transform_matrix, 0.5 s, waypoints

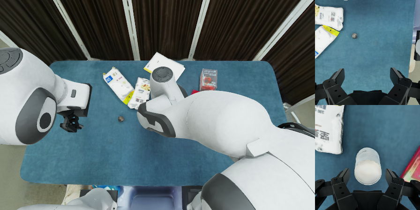R 444 -32 98, 0 0 -100, 5 -100 0, 68. L 334 248 330, 3 0 -100, -100 1 -3, 85. Camera 154 -26 902, 36 1 -93, 2 -100 -1
right matrix: 0.999 0.047 -0.002 0.444 0.047 -0.999 0.001 -0.032 -0.002 -0.001 -1.000 0.098; gripper: 0.068
left matrix: -0.013 -1.000 0.026 0.334 -1.000 0.013 -0.004 0.248 0.004 -0.026 -1.000 0.330; gripper: 0.085

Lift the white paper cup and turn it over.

right matrix: 0.999 0.047 -0.001 0.444 0.047 -0.999 0.001 -0.033 -0.001 -0.001 -1.000 0.072; gripper: 0.057
